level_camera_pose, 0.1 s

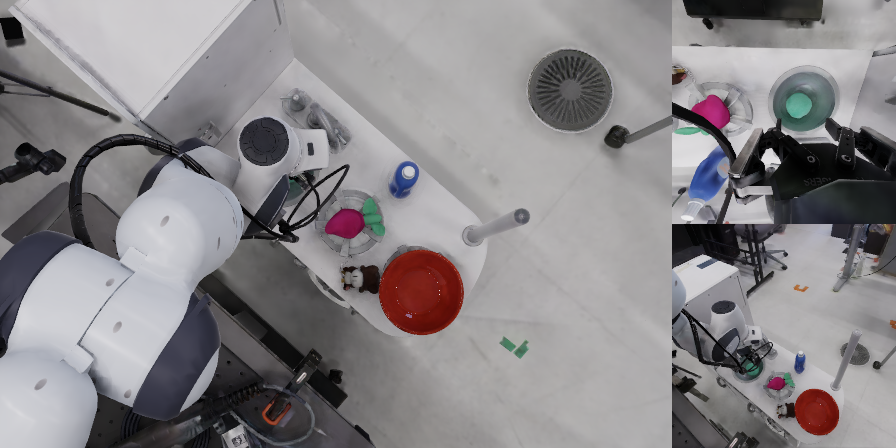R -99 1221 196, 0 100 7, -76 -4 64, 77. Camera 1289, 0 100 7, 100 0 0
R475805299500600507424496564077

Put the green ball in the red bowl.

R472810298505599509431497573076
